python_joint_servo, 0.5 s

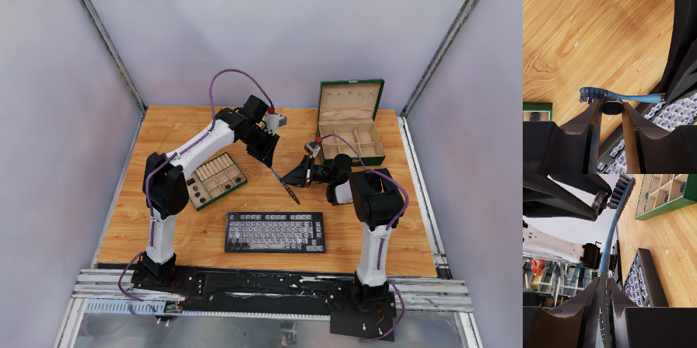R joints 14 122 51 75 -73 78, 333 -41 122, 5 100 2, 27 1 -96, 9. L joints -31 118 110 -54 20 -1, 379 17 148, 20 -51 -84, -59 -74 31, 19. Camera -146 -47 954, 50 9 -86, 13 -99 -3
right.servo_j([0.251, 2.132, 0.889, 1.315, -1.269, 1.358])
right.gripper.move(0.009)
left.servo_j([-0.538, 2.057, 1.921, -0.951, 0.344, -0.020])
left.gripper.move(0.019)

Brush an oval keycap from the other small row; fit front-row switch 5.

right.servo_j([0.251, 2.133, 0.889, 1.310, -1.269, 1.358])
right.gripper.move(0.000)
left.servo_j([-0.538, 2.002, 1.911, -0.943, 0.345, -0.172])
left.gripper.move(0.000)
